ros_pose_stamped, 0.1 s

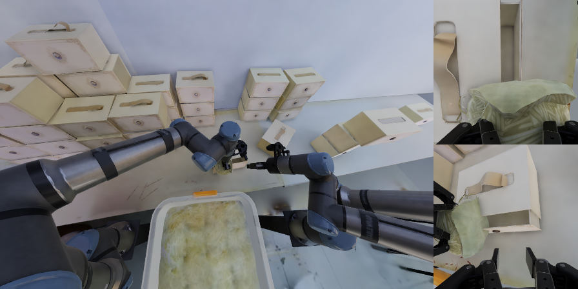R 299 -207 168, 28 48 -83, 15 -88 -46, 42. L 336 -57 137, 0 0 -100, -99 -17 0, 50. Camera 89 17 785, 49 -6 -87, -5 -100 4
right_pose: {position: {x: 0.2991, y: -0.2066, z: 0.1680}, orientation: {x: -0.956, y: -0.037, z: -0.155, w: 0.245}}
right_gripper: {position: 0.0418}
left_pose: {position: {x: 0.3365, y: -0.0575, z: 0.1370}, orientation: {x: 0.765, y: -0.643, z: 0.002, w: 0.001}}
left_gripper: {position: 0.0505}

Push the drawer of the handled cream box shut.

right_pose: {position: {x: 0.2992, y: -0.2067, z: 0.1680}, orientation: {x: -0.956, y: -0.037, z: -0.155, w: 0.245}}
right_gripper: {position: 0.0422}
left_pose: {position: {x: 0.3413, y: -0.0569, z: 0.1475}, orientation: {x: 0.773, y: -0.634, z: 0.002, w: 0.000}}
left_gripper: {position: 0.0102}
